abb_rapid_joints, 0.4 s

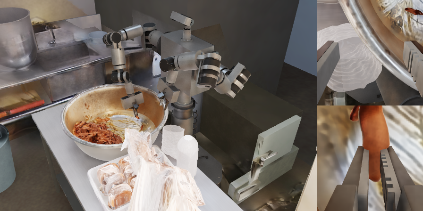R joints -3 93 113 79 -39 15 -44, 288 -154 96, -8 23 -97, 99 -8 -10, 7. L joints -46 78 29 -107 56 -56 105, 293 176 360, 17 -15 -97, -5 -99 14, 41. Camera 1127 1361 1354, -46 -68 -56, -83 56 0
T_ROB_R: MoveAbsJ [-2.9,92.9,112.5,78.9,-39.1,15.1,-43.9], vmax, fine, tool0;
T_ROB_R: g_MoveTo 7.1;
T_ROB_L: MoveAbsJ [-46.3,77.9,28.5,-106.6,55.9,-56.3,104.6], vmax, fine, tool0;
T_ROB_L: g_MoveTo 40.6;

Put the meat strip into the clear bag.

T_ROB_R: MoveAbsJ [5.1,95.0,124.7,80.8,-50.5,19.5,-62.5], vmax, fine, tool0;
T_ROB_R: g_MoveTo 0.0;
T_ROB_L: MoveAbsJ [-33.8,70.4,26.6,-110.2,66.0,-39.7,106.8], vmax, fine, tool0;
T_ROB_L: g_MoveTo 39.3;
